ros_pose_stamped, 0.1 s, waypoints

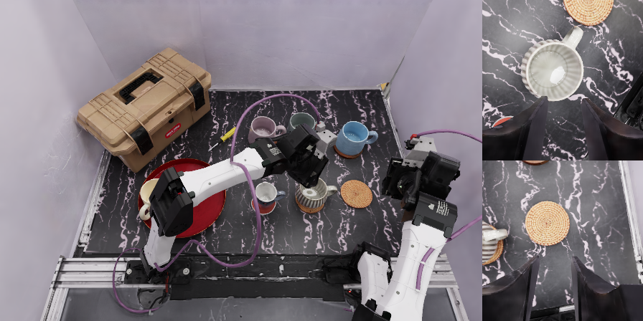R 191 -368 225, 75 -16 -64, -21 -98 0, 35. L 235 -161 170, 24 -65 -72, -78 -56 26, 34. Camera -172 28 947, 52 2 -86, 0 -100 -2
right_pose: {position: {x: 0.1908, y: -0.3680, z: 0.2250}, orientation: {x: 0.901, y: -0.094, z: 0.420, w: 0.043}}
right_gripper: {position: 0.0346}
left_pose: {position: {x: 0.2348, y: -0.1613, z: 0.1698}, orientation: {x: 0.845, y: -0.381, z: 0.261, w: 0.270}}
left_gripper: {position: 0.0338}

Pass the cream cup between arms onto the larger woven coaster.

right_pose: {position: {x: 0.1901, y: -0.3679, z: 0.2250}, orientation: {x: 0.902, y: -0.092, z: 0.420, w: 0.043}}
right_gripper: {position: 0.0344}
left_pose: {position: {x: 0.2420, y: -0.0116, z: 0.1757}, orientation: {x: 0.872, y: -0.212, z: 0.385, w: 0.215}}
left_gripper: {position: 0.0335}
